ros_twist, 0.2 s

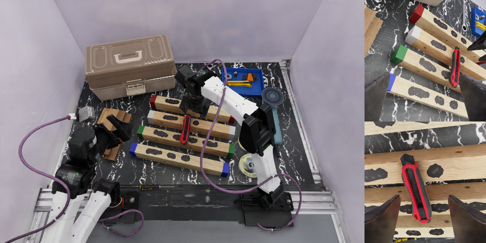R 340 -19 138, 29 -4 -96, -33 -94 -6, 64. L 198 250 253, 92 -14 -36, 7 -85 52, 91. Camera -179 11 947, 51 2 -86, 1 -100 -2

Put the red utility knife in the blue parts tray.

right_twist: {linear: {x: -0.034, y: 0.033, z: -0.002}, angular: {x: -0.01, y: 0.08, z: 0.15}}
right_gripper: {position: 0.064}
left_twist: {linear: {x: 0.000, y: 0.000, z: 0.000}, angular: {x: 0.00, y: 0.00, z: 0.00}}
left_gripper: {position: 0.091}
